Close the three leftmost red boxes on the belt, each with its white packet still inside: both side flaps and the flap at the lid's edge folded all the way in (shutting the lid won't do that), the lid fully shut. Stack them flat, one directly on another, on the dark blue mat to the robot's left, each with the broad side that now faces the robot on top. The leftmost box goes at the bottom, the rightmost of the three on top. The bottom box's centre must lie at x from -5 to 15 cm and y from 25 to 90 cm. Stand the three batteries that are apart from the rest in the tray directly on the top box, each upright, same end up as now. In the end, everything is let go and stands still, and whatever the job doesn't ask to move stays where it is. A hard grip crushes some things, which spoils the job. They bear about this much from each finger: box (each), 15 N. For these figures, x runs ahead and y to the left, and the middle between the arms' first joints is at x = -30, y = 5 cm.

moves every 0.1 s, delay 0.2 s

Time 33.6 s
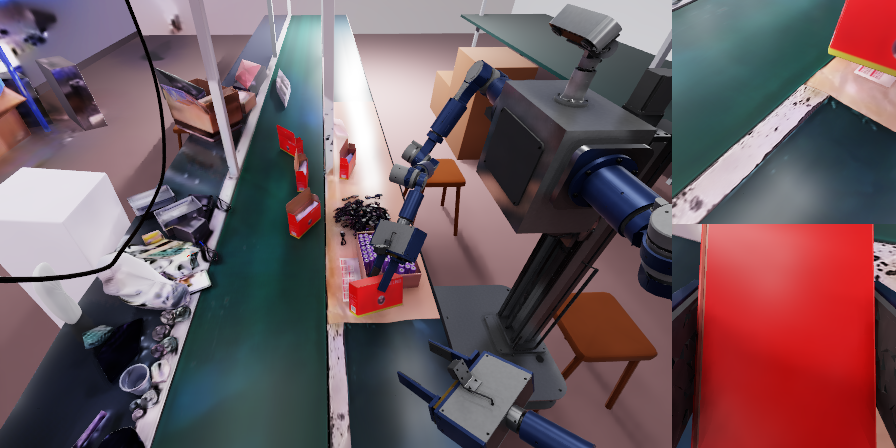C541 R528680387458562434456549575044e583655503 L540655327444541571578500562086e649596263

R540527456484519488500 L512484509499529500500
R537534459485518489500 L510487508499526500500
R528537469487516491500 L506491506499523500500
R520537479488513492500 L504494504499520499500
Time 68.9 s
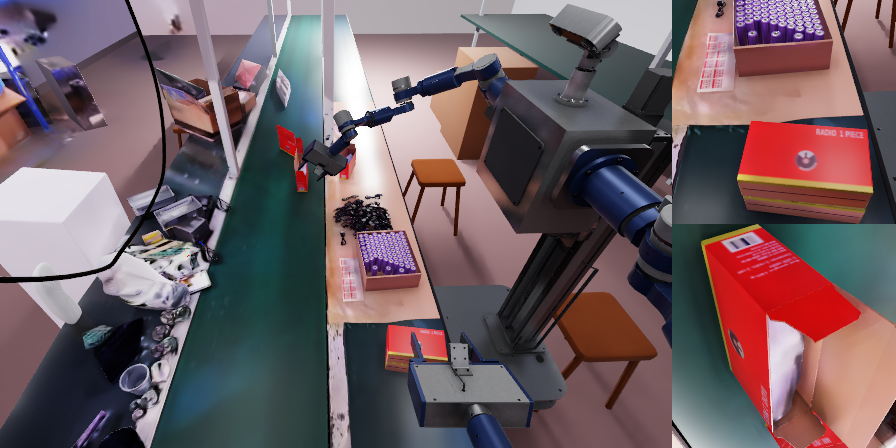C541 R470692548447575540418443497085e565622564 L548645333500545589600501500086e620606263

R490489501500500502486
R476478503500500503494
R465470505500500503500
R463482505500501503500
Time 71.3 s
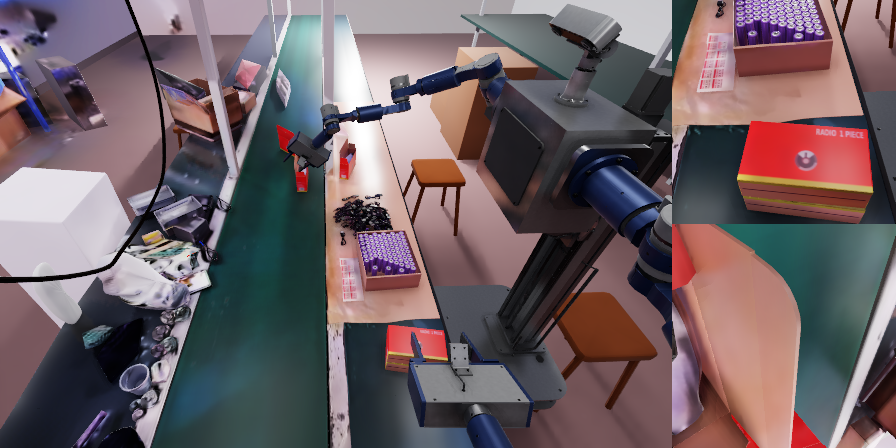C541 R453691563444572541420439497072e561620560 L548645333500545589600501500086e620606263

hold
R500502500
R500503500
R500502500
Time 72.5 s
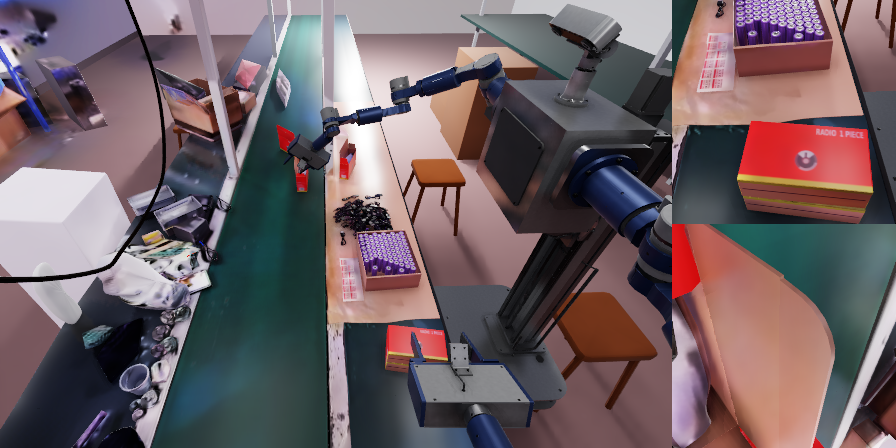C541 R453693563444572541420440497072e561621559 L548645333500545589600501500086e620606263

R500500500
hold
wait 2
R500492501498504502500
R500484501496508504500
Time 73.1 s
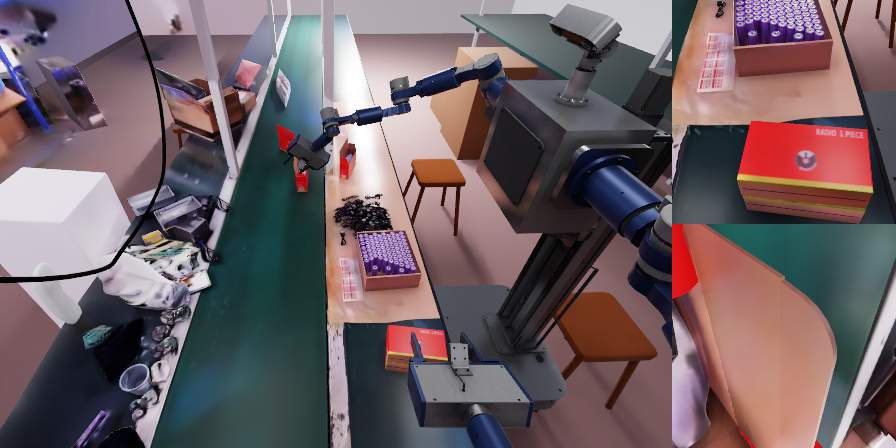C541 R452693563443572541421439497072e561621559 L548645333500545589600501500086e620606263

R502474509495511506500
R502465516495512507500
R504469527494514507460
R506476533493516508460
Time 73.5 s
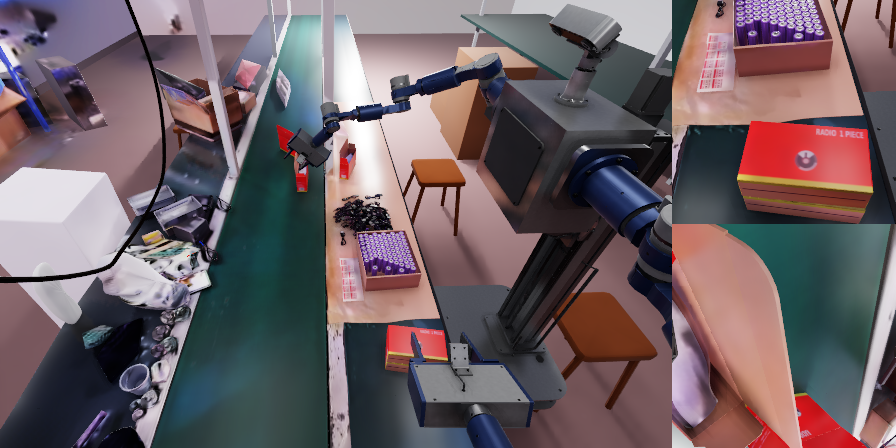C541 R453686565445571543425435511072e561620561 L548645333500545589600501500086e620606263

R507486538493516509460
R507492539493516509470
R508500541493516508486
R507505540493516508500
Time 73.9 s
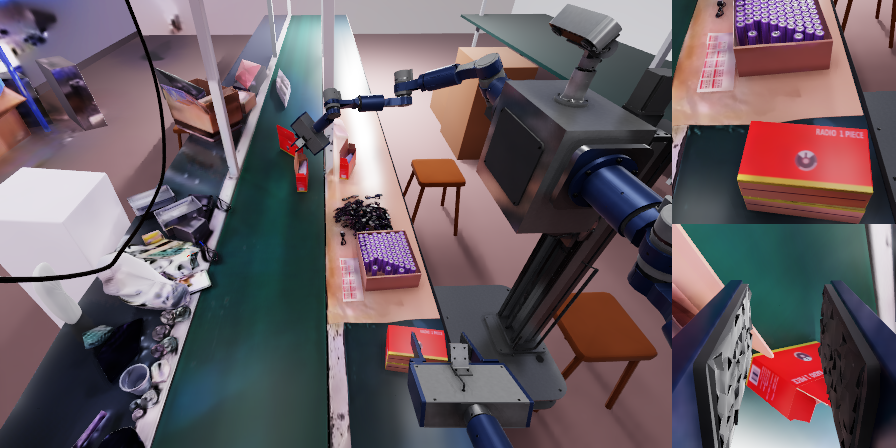C541 R455677579446569549439429534015e563617566 L548645333500545589600501500086e620606263

R507513538493515507500
R507519535494514507500
R506526526495512506500
R504531518496509505500
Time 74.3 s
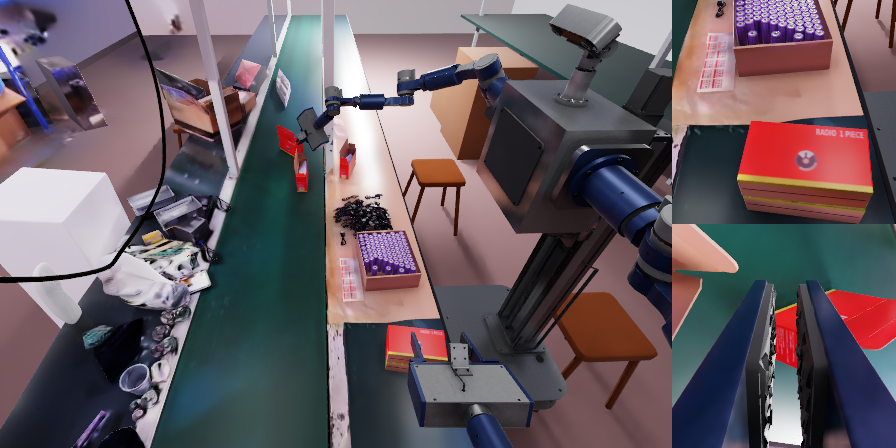C541 R458681595450568553458427554006e566618569 L548645333500545589600501500086e620606263

R501526508498505503500
R500519501
R500513496
R500510493
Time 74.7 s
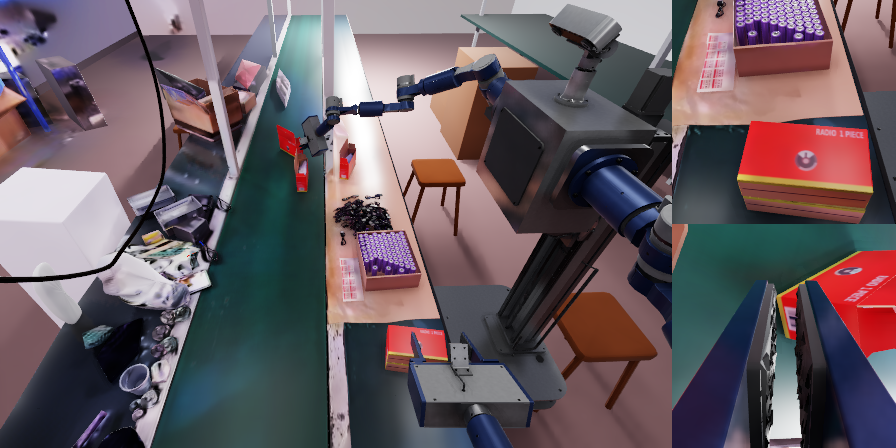C541 R460692602453568556469428562005e566622567 L548645333500545589600501500086e620606263

R500505489
R500502485
R500501482
R500502481
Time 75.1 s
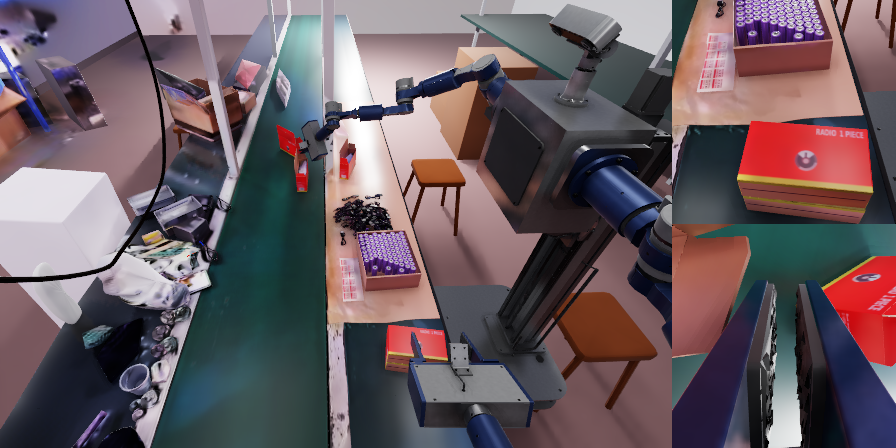C541 R460695599453568556469427562005e565624564 L548645333500545589600501500086e620606263

R501503480
R501504480
R500503488
R499501496
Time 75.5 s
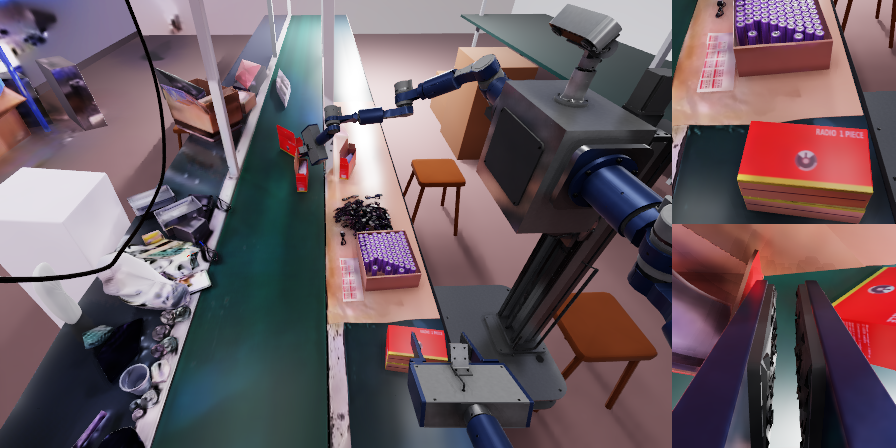C541 R460696591453568556469428562005e565626562 L548645333500545589600501500086e620606263

hold
hold
hold
R500501500
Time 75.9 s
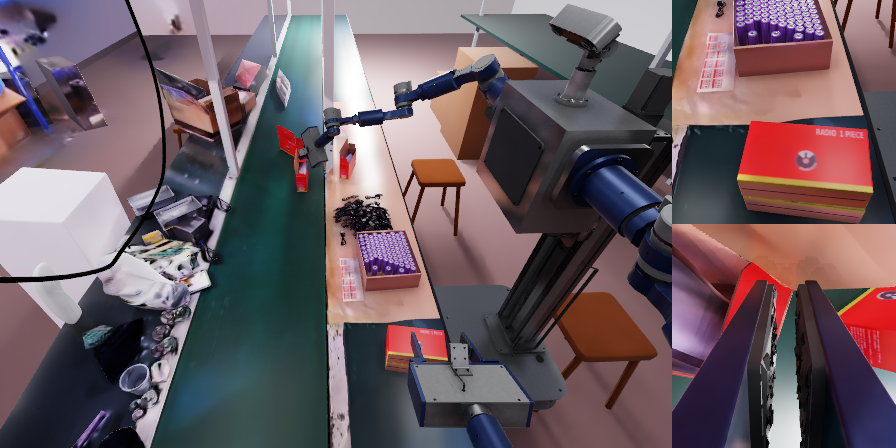C541 R460697589453568556469428562005e564626561 L548645333500545589600501500086e620606263

R500503500
R500504500
R500503500
R500503500
R500502500
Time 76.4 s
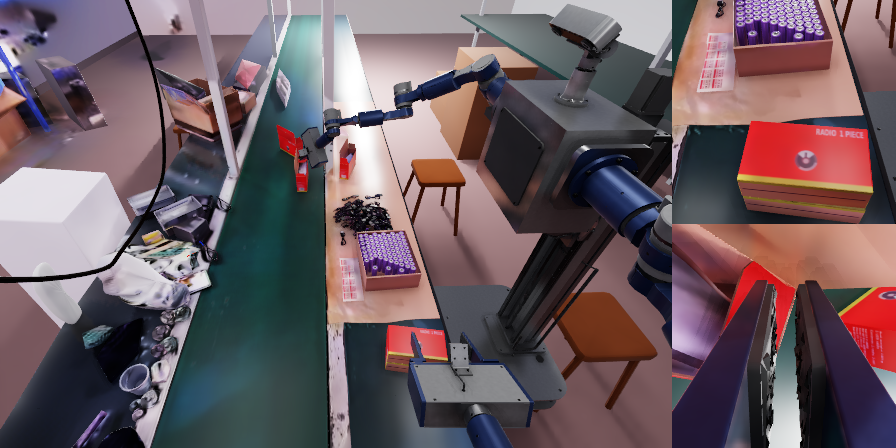C541 R460698589453568556469428562005e564626561 L548645333500545589600501500086e620606263

R500502500
R500503500
R500503500
R500502500
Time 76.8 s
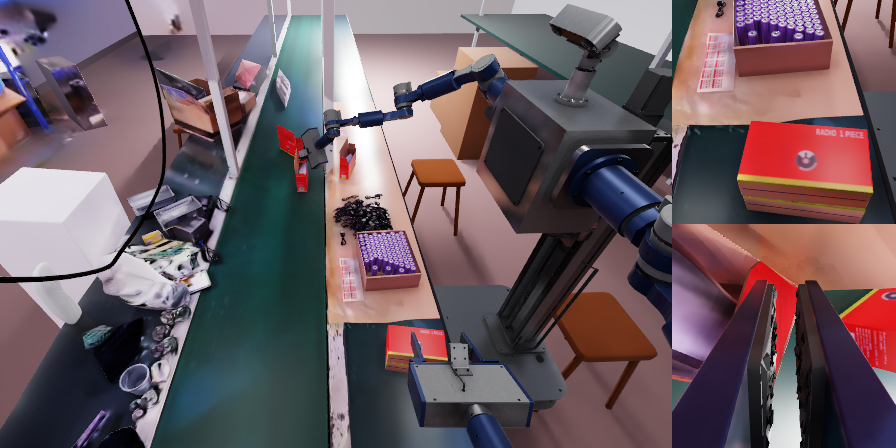C541 R460699589453568556469427562005e564627561 L548645333500545589600501500086e620606263

R500500500
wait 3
R500493500501496498500
R500485499503491495500
R500476500504488494500
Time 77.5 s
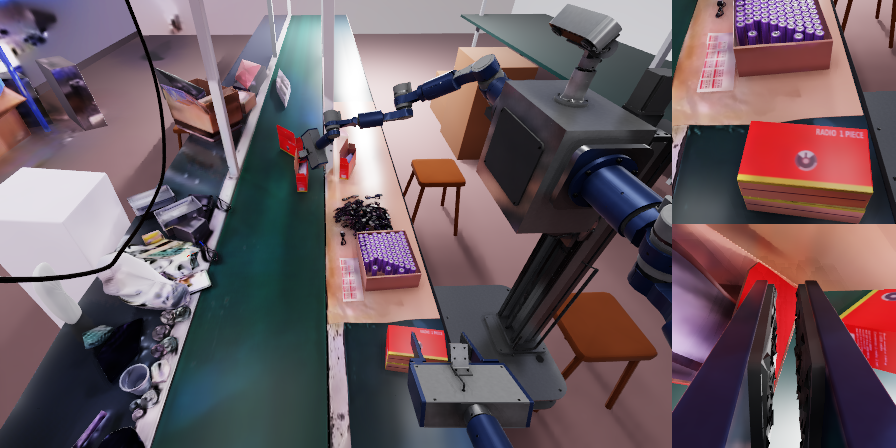C541 R460699589452568556468428561005e565626561 L548645333500545589600501500086e620606263

R499470499504486493500
R498468497505484492540
R498469495505483492540
R497470492505483492523
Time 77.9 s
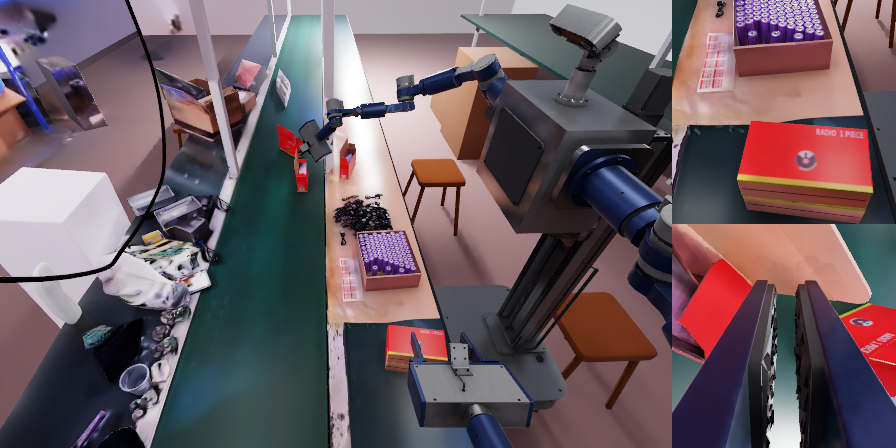C541 R459689587449570550450429549016e567622568 L548645333500545589600501500086e620606263

R496471490506483491500
R493481482506482491500
R492491477505483491500
R494509480504484492500
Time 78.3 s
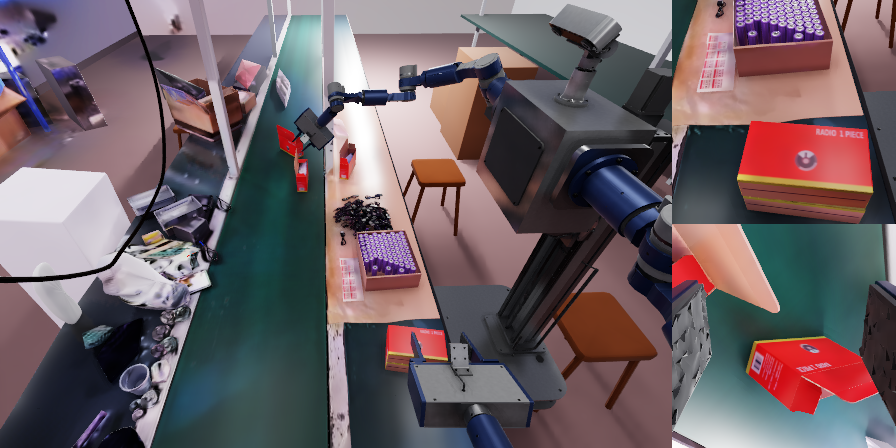C541 R458677583446573542430433527049e568615573 L548645333500545589600501500086e620606263

R495522485504485493500
R498529492504488493500
R499530495503489494500
R493527502501494497500
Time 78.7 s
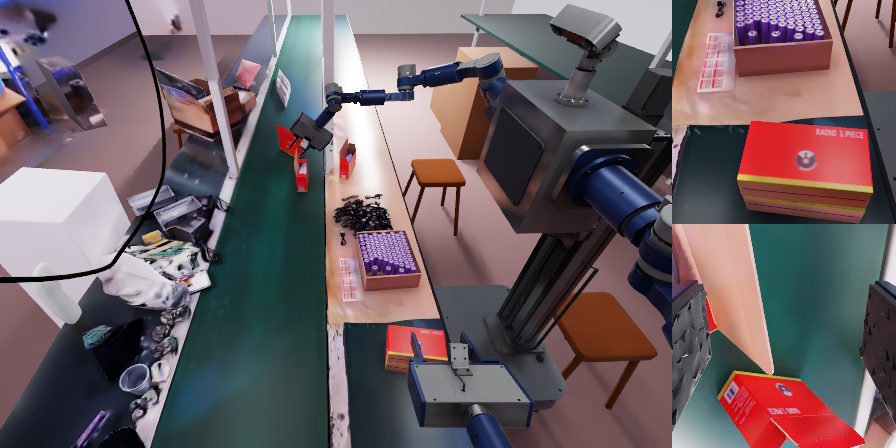C541 R456682576446577535419441504049e566614570 L548645333500545589600501500086e620606263

R487524508
R492514505500500500484
R499505500500500500484
R502499499500500500482
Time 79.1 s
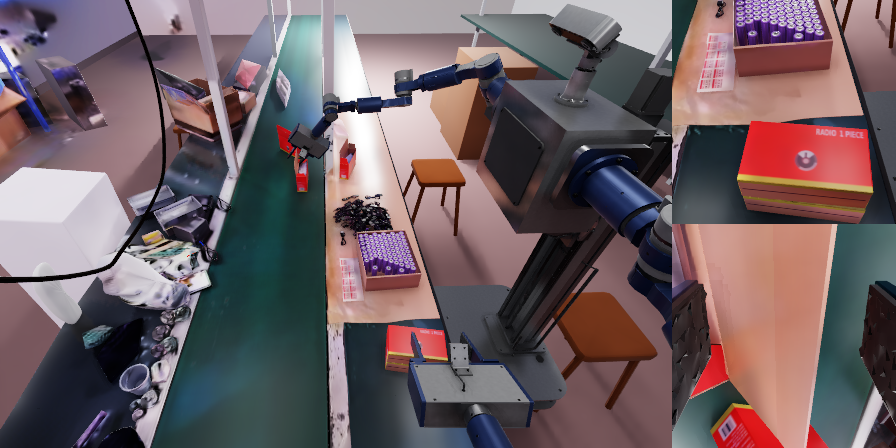C541 R453693577447578532417445497044e563617566 L548645333500545589600501500086e620606263

R503496500500500500487
R503496501500500500485
R503497501500500500488
R502497500500500507495
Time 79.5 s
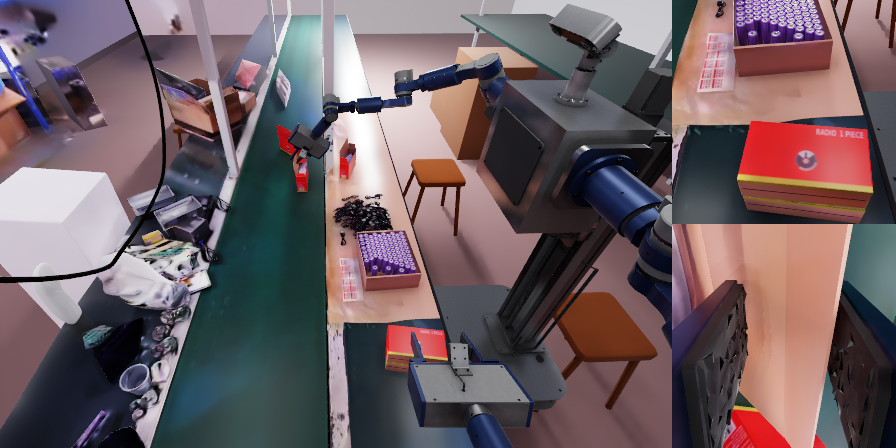C541 R453692577447578532417445497021e564617567 L548645333500545589600501500086e620606263

R500496500500500514500
R502497502500500521500
R502497502500500527500
R504500502501499528500
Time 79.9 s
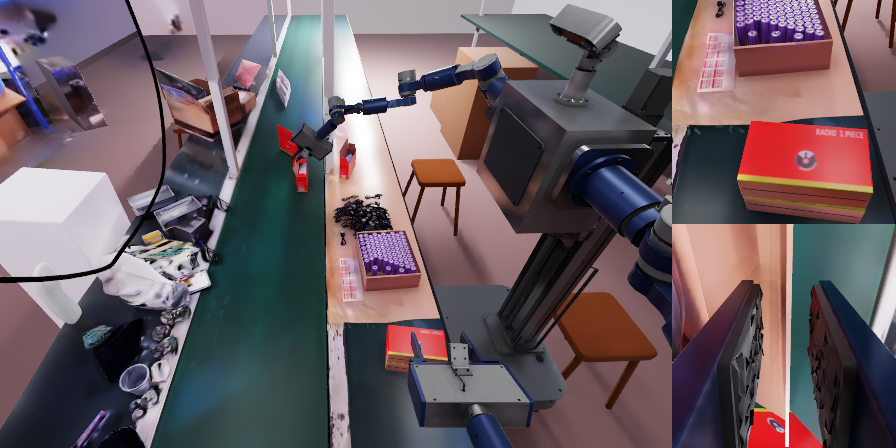C541 R453690577436570532426432499014e570620572 L548645333500545589600501500086e620606263

R503501500501499528500
R503502500501499526500
R503503500501499524500
R504504499501499520500
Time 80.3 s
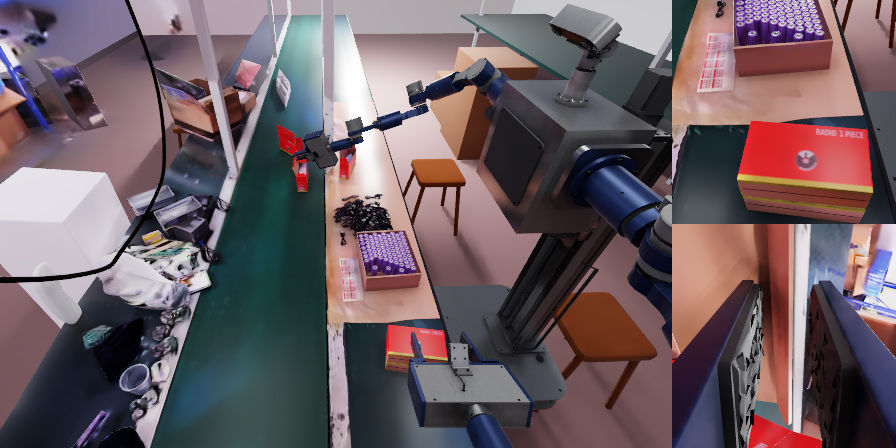C541 R454689578413537532461408500014e584633576 L548645333500545589600501500086e620606263

R504505498501499515500
R502504499501500507500
R501504499
R500502499
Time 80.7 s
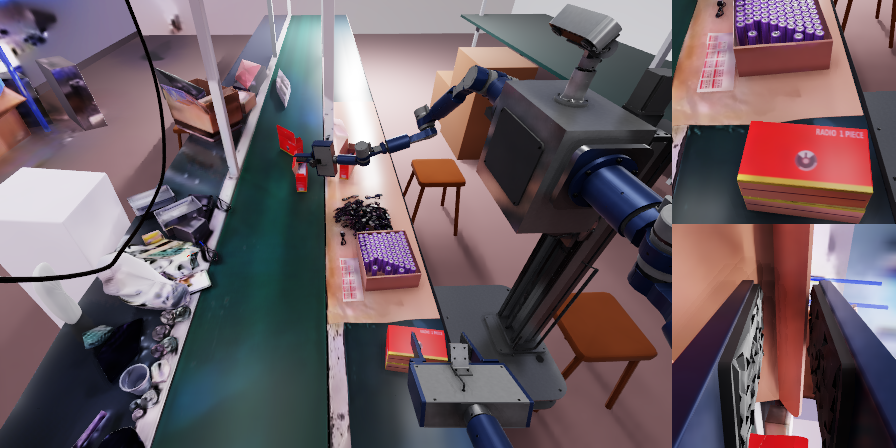C541 R455690577406513531487401500014e592651566 L548645333500545589600501500086e620606263

R500502500
hold
hold
R503501500500500498514
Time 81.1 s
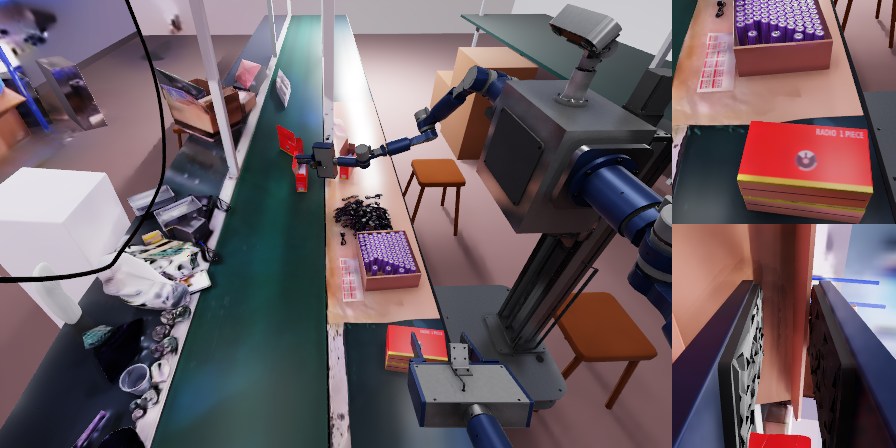C541 R455691577406512531487401499014e593652565 L548645333500545589600501500086e620606263

R505502500500500495514
R503501501500500490509
R500499501500500487500
R499497501500500487506
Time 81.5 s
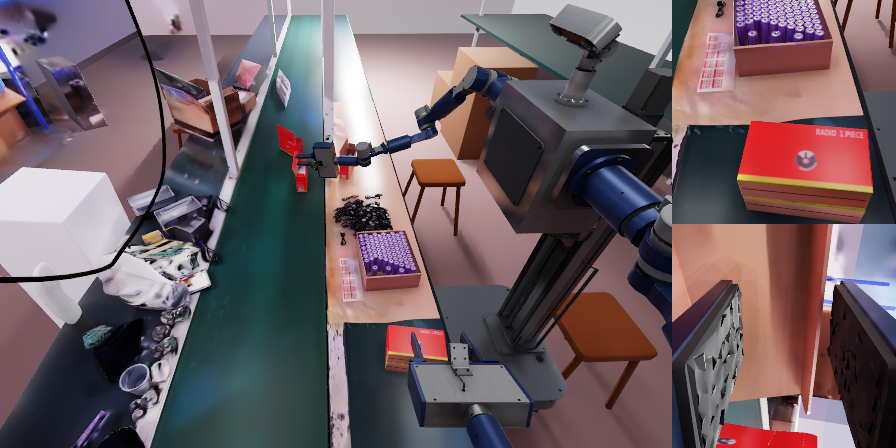C541 R456693577407518531481402499029e592649568 L548645333500545589600501500086e620606263

R500497501500500487505
R497496501500500478500
R495495501500500469500
R492494501500501468500
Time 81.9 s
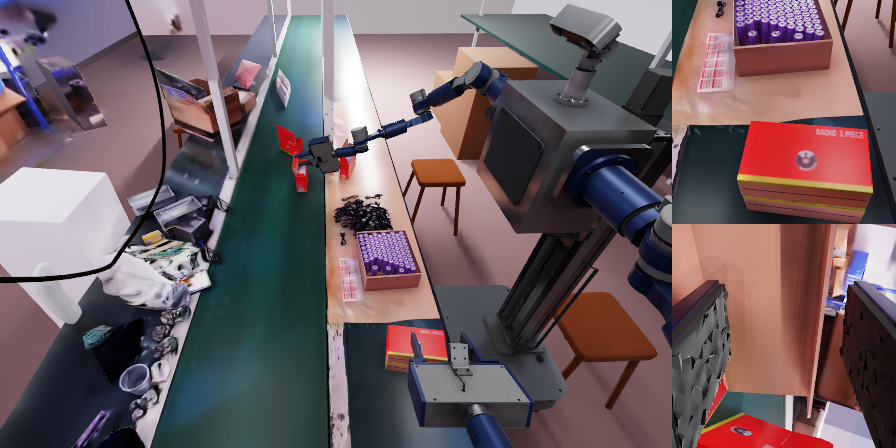C541 R456693577413539531459409498036e585636576 L548645333500545589600501500086e620606263

R492497499499501469500
R494503497499501477500
R495508497499501484500
R505507497499500492500
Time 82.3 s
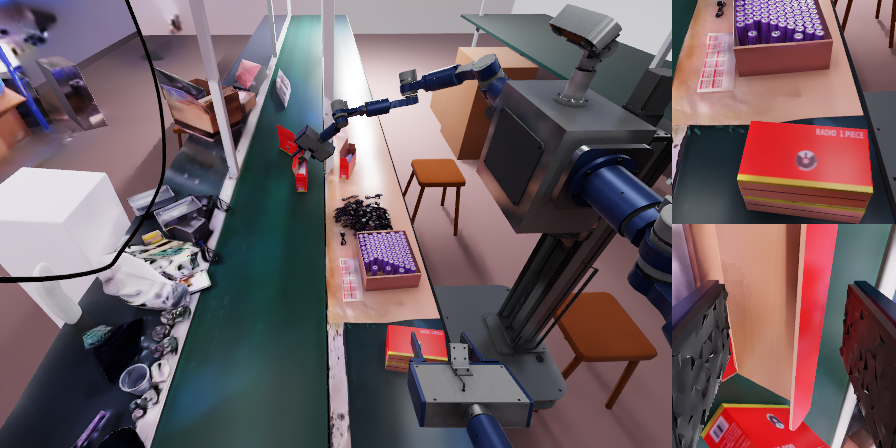C541 R454692578438572533423436496036e570619573 L548645333500545589600501500086e620606263

R511499497
R515498503501500498500
R516498502501500496500
R518500501500500494510
